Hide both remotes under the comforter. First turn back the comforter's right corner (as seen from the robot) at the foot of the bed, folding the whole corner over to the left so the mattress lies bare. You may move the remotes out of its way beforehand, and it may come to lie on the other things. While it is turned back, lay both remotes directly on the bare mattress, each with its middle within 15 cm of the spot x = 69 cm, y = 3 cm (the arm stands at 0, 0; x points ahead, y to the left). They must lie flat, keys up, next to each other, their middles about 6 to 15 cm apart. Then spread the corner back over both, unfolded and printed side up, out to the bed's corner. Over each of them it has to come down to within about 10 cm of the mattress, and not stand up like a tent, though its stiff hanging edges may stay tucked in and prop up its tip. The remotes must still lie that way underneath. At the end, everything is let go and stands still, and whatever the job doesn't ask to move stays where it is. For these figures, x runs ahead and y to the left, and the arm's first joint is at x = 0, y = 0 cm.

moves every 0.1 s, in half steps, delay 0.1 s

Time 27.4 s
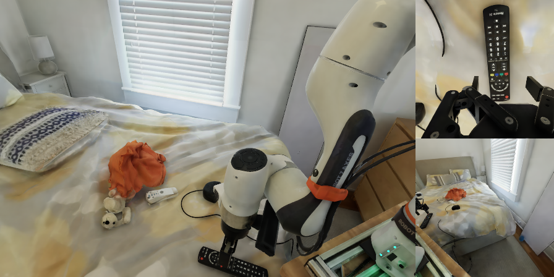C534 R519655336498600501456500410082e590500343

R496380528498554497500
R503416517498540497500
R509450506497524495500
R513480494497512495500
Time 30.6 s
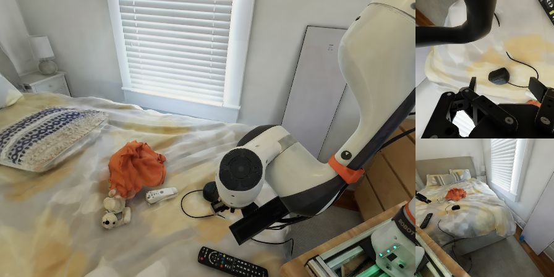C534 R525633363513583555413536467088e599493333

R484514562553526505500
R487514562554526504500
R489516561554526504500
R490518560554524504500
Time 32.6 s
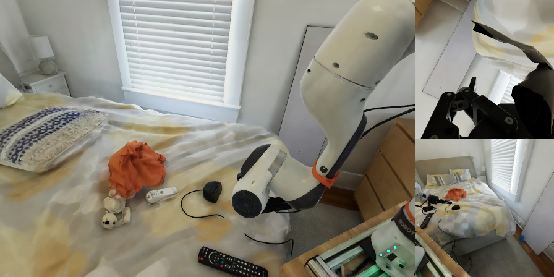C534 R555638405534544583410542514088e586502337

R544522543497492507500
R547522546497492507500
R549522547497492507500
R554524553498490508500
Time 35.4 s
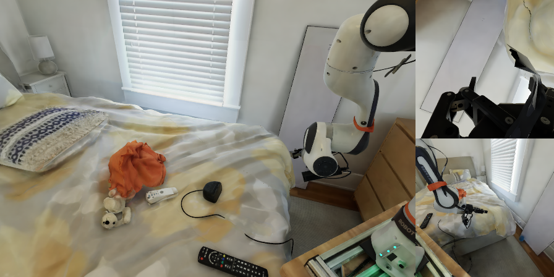C534 R619649457527543586408539509088e600506373

R544540548497492502500e547526567
R552542550495494503500
R556540552495494503500
R559540557494492501500e559532564
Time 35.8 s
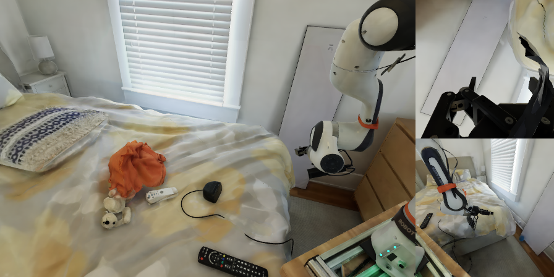C534 R628651464526542587408538509088e607508381

R543542546495492503500e557528557
R549548547495494503500
R552550550494492501500
R556554555494490499500e561544561
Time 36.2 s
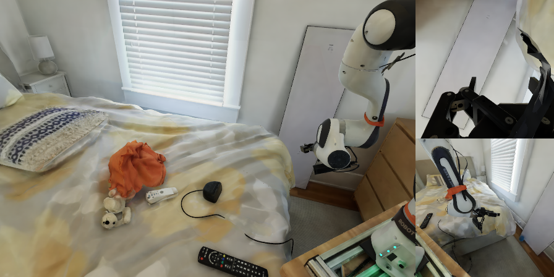C534 R638652472525542587407537509088e615510387

R541554543493492500500e562540553
R543568542494492501500
R544578541494492501500
R545590545494490501500e558574563
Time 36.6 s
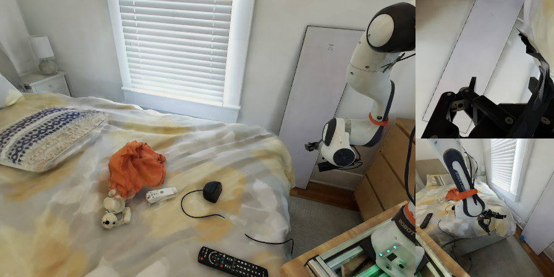C534 R646655479524541588407537508088e624514393

R529586536494490501500e556566555
R522602528492492503500
R518614522491494501500
R511626521491492501500e512602556
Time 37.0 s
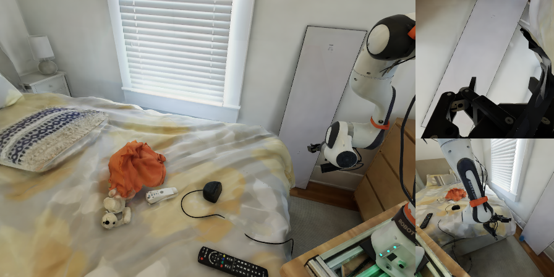C534 R653662485524541588407537508088e631521400

R502612515491492501500e501590547
R494620509492492503500
R490626504492492503500
R488634500492494505500
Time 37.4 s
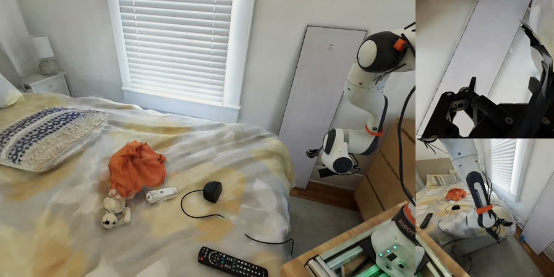C534 R655673487524542588408538507088e632531405

R491620496492494505500e520594535
R490624495492494505500e526598531
R490626492493496504500
R487634491493494504500
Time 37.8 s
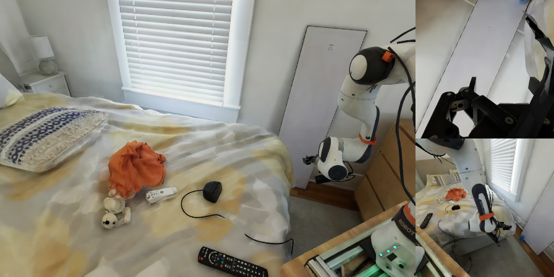C534 R654685488523543587407537506088e632541409

R487618491492494503500e524598520
R485624491492494503500e525602517
R486628490492494503500
R486636490492494503500
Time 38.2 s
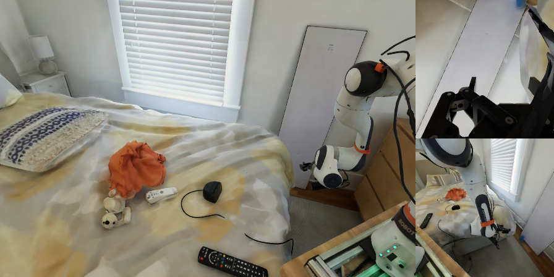C534 R653697488523544587407536507088e634552411

R487620487492492503500
R475622494494492501500
R465620501493492500500
R464612503493492500500
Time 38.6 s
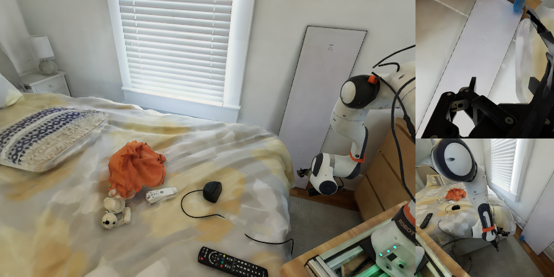C534 R652708489523544587407536507088e636563412

R459598507491494501500
R460582508491496501500
R460570508489496502500
R471560499489498502500
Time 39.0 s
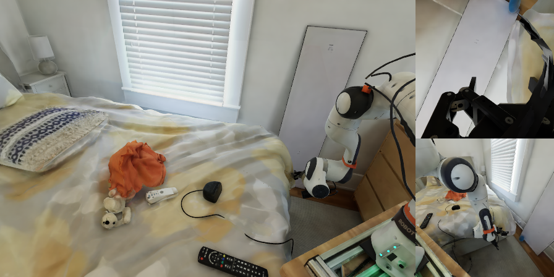C534 R646715493521543588407536505088e635571412

R475556494488498500500
R478554490488498500500
R476554489488496500500e477538493
R475554487488496500500e476536492
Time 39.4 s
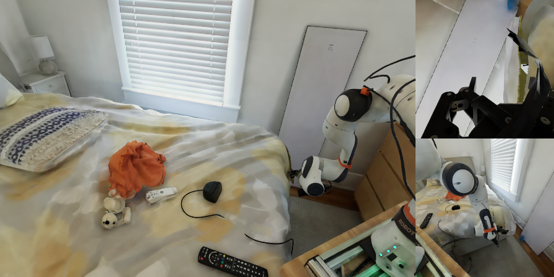C534 R644716497522543588407535506088e634573412

R474554485488496500500
R474552488488494500500
R472550489490494499500
R474548488490494499500
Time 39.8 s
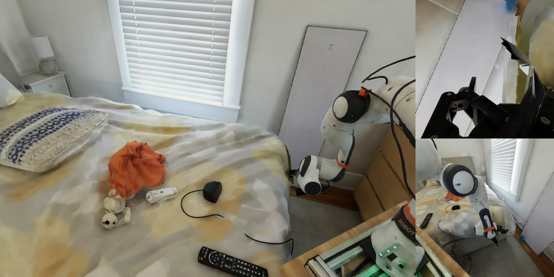C534 R642717498522543587407535507088e633574412

R474548485490494499500
R475548483490494499500
R477548482490494499500
R477548482491492501500
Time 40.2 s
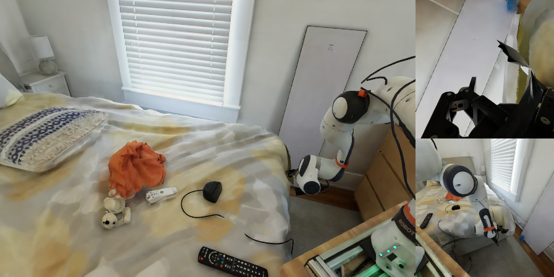C534 R642717498523543587407536507088e633575411

R477548482491492501500
R477546482491492501500
R477542482491494501500
R478540483491494501500
